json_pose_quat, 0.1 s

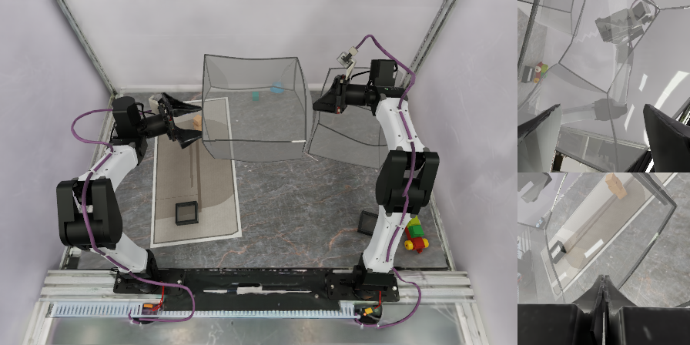R 467 -160 245, 27 94 -22, 74 -35 -57, 0. L 386 166 263, 47 -88 -11, 28 3 96, 78. Camera -167 -24 966, 49 2 -87, 3 -100 -1
{"right": {"position": [0.467, -0.160, 0.245], "rotation": [0.512, -0.739, -0.253, -0.358], "gripper": 0.000}, "left": {"position": [0.386, 0.166, 0.263], "rotation": [0.661, 0.693, 0.276, 0.075], "gripper": 0.078}}

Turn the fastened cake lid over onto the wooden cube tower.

{"right": {"position": [0.447, -0.138, 0.252], "rotation": [0.545, -0.724, -0.264, -0.331]}, "left": {"position": [0.387, 0.151, 0.259], "rotation": [0.656, 0.701, 0.273, 0.054]}}
